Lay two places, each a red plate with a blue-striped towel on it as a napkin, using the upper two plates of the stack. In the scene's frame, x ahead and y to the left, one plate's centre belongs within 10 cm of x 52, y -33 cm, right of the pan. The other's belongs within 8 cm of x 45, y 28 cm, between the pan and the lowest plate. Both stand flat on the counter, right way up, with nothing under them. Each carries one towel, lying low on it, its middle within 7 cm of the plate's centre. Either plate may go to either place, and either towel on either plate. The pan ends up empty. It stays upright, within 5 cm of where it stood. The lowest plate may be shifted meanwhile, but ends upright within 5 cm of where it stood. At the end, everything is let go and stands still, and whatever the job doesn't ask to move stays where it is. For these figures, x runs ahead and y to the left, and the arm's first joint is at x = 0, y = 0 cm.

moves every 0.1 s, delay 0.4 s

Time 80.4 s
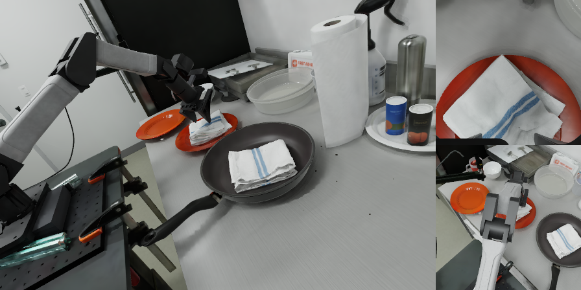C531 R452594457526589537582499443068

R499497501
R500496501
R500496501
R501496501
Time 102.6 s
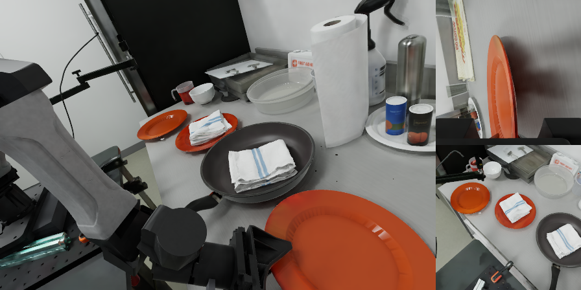C531 R500593311583555500445583498025

R481531508503500512500
R481530508503500512500
R481530508503500512500
R482528508503500511500
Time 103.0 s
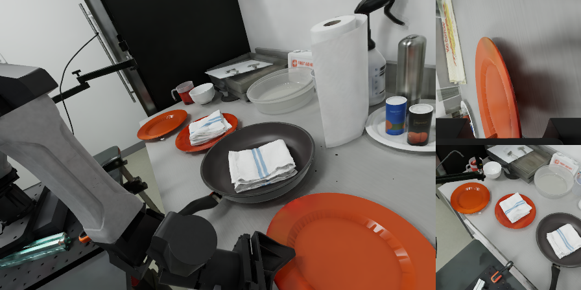C531 R500597311581559500441581498030

R485522507502500509500
R491512505501500506500
R496504502
hold
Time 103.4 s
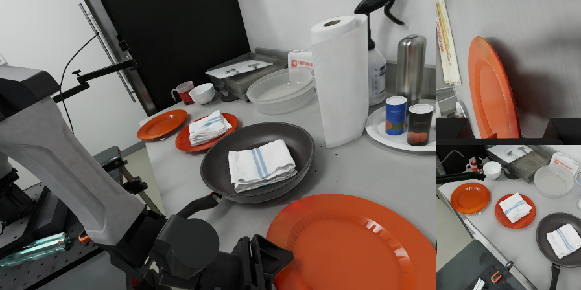C531 R498600311578562500438578499030

hold
hold
hold
hold
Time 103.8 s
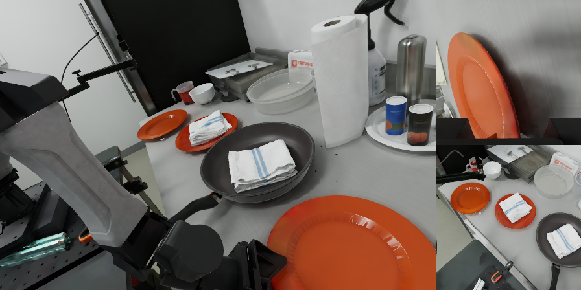C531 R495605313574567501433574500030

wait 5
R490495500500500503500
R481491500500500506500
R472485500500499509508
R472479498499499510508
R483462494496497508505
R493450492493494507500
R500442498490489506500
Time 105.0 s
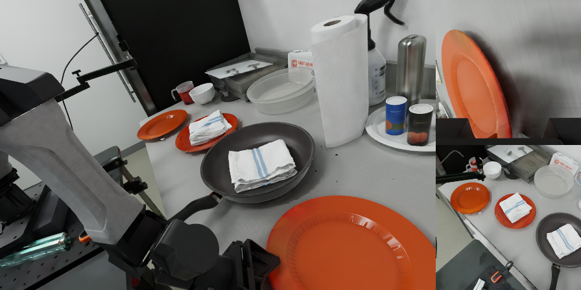C531 R490605314570571502429571500031

R502440506488485506500
R501457519486481507500
R500472532486478508500
R497491551483472509510
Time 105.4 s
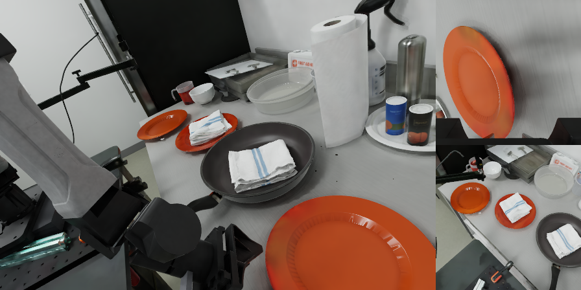C531 R485593314564577502424564494038

R495502562481468509510
R497504569478463508512
R503500571476460505505
R508498570474459503511
